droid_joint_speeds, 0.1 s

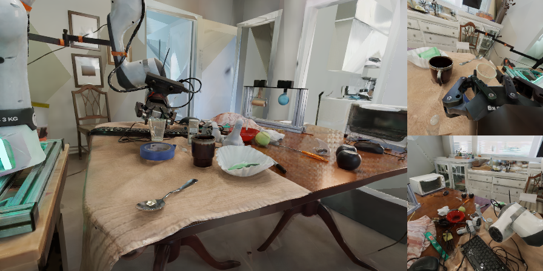R joints 24 26 2 -131 -47 91 -31, 361 -39 118, -24 -92 -31, -96 17 24, 55. Camera 197 -658 236, 46 86 -23, 89 -46 6

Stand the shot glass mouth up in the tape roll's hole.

[0.00, 0.00, 0.00, 0.00, 0.00, 0.00, 0.00, 0.83]
